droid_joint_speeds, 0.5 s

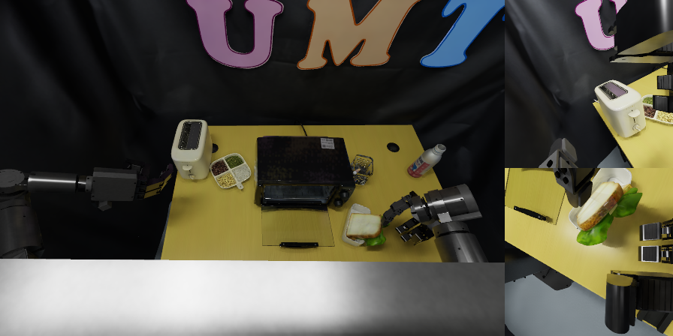R joints -95 98 -89 94 133 78 69, 329 -488 145, -9 61 -79, 31 77 56, 83, tips -59 -47 147, -84 -141 146, -59 -160 143, -6 -90 64. L joints -91 -74 -125 78 -71 -109 2, 462 381 305, 84 33 -44, 33 -94 -7, 128, tips -62 48 146, -95 191 126, -74 219 119, -11 105 32. Torso joints 276. Base. Camera 61 0 957, 53 1 -85, 1 -100 0

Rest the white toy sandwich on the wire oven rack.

[0.01, 0.01, -0.01, -0.07, 0.00, -0.04, 0.07, 0.31, 0.000, 0.000, 0.000, 0.000, 0.000, 0.000, 0.000, 0.000, 0.000, 0.000, 0.000, 0.000, 0.00, 0.00, 0.00, 0.00, 0.00, 0.00, 0.00, 0.01, 0.000, 0.000, 0.000, 0.000, 0.000, 0.000, 0.000, 0.000, 0.000, 0.000, 0.000, 0.000, 0.000, 0.000, 0.000, 0.000]
